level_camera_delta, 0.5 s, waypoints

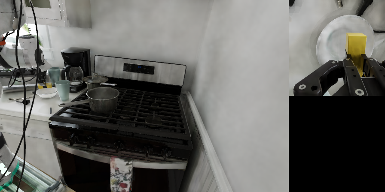R -658 405 920, -12 94 33, -36 -35 87, 18. Camera 525, 4 42 91, 100 -9 0

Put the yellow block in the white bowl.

R501508508499501500482
